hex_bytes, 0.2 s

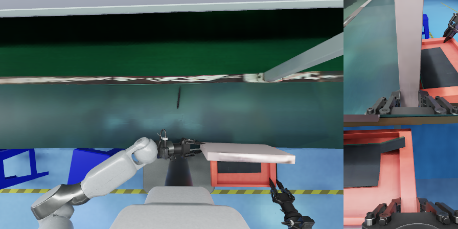R 483 887 -311, -1 81 58, 100 0 0, 28. L 120 810 -134, 89 46 -1, -4 4 -100, 30. Camera 849, -4 100 2, 100 4 0

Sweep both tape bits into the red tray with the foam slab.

7C97FA7D8800800800FFF800800800800800800FFF
